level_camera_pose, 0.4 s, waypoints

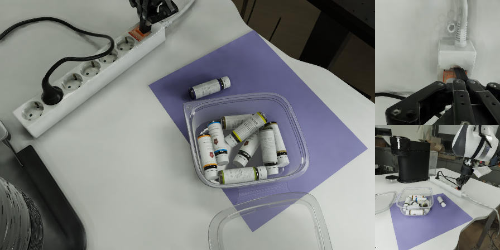R -79 503 473, -17 98 -10, 70 5 -71, 1. Camera 555, 0 89 46, 100 0 0
R480626368483598490570505429001

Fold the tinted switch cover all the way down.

R479615367492600496568502426000
